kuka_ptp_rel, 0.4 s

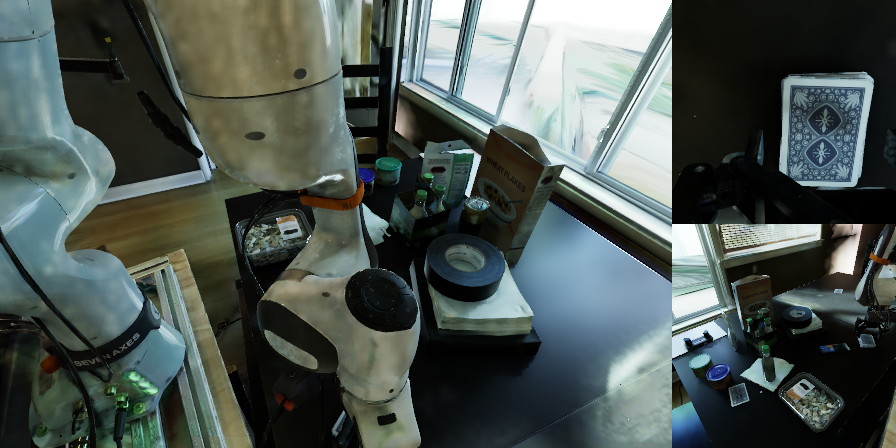R joints -34 24 -5 -154 21 176 5, 280 -260 29, -1 1 -100, 88 47 -1, 88. Camera 152 -407 626, 38 66 -65, 86 -51 -1

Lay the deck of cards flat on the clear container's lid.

PTP_REL {A1 0.40, A2 -0.04, A3 -0.15, A4 0.01, A5 0.93, A6 -0.05, A7 -0.66}
